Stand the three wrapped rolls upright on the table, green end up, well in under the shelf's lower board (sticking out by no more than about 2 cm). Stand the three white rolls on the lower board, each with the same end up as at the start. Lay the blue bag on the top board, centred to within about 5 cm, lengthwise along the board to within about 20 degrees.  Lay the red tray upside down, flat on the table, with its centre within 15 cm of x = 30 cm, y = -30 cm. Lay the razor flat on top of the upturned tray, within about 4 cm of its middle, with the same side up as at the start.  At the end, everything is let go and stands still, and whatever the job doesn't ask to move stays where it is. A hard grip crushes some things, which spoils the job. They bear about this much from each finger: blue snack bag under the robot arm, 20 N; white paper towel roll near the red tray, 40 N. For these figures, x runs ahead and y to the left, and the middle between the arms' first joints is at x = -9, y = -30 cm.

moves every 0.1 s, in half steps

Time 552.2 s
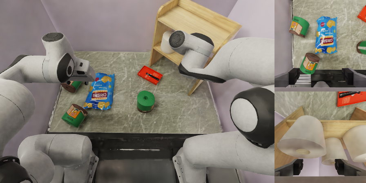C559 R580650408552568552429502570060e580567279 L428661356499600499600501498078e429574241

R443538385516502488500
R468568393520502486500
R489592409520502486500
R508612442512502493500
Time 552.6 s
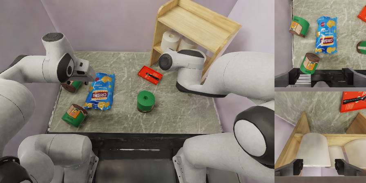C559 R575660394558558557429501570060e579567273 L428661356499600499600501498078e429574241

R520620470506502499500
R531596505
R538576534
R542550549497502506500
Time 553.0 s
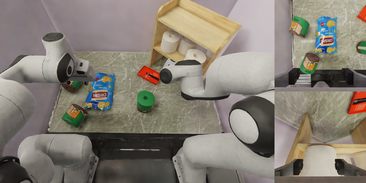C559 R580671392560555559429502571060e578567278 L428661356499600499600501498078e429574241

R543532558498502508500
R547522561498500508500
R547518561498500508500
R531520546498500508500
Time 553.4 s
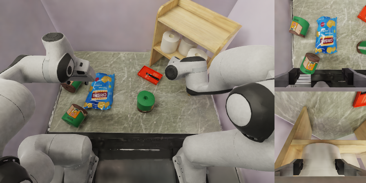C559 R587672398560555558429502571060e579567283 L428661356499600499600501498078e429574241

R517520534498500508500
R504520523497500506500
R498520517499500505500
R497518515499500505500
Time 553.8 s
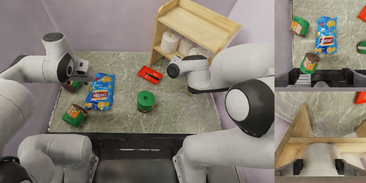C559 R589672399560555558430501571060e579567285 L428661356499600499600501498078e429574241

R497518515499500505500
R499518514499500505500
R501514513
R501510509
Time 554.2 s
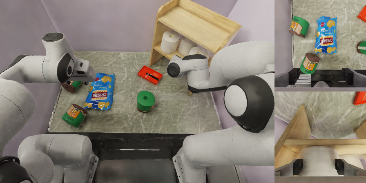C559 R589674401559557558430501571060e579568288 L428661356499600499600501498078e429574241

R499504505
hold
R496496498
R497494495
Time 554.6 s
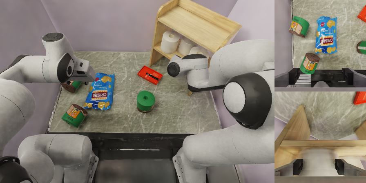C559 R589675402558558557430500571060e580568289 L428661356499600499600501498078e429574241

R497494495
R498494497
R498494497
R500494496
R500494496
R501494495
R501494495
R473484469
R445476441
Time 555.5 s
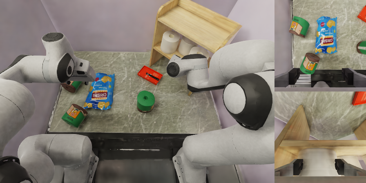C559 R587675401558557558429500570060e579568288 L428661356499600499600501498078e429574241

R409486411496510505500
R389496388493520508500
R378514381488528511500
R379530383485532513500
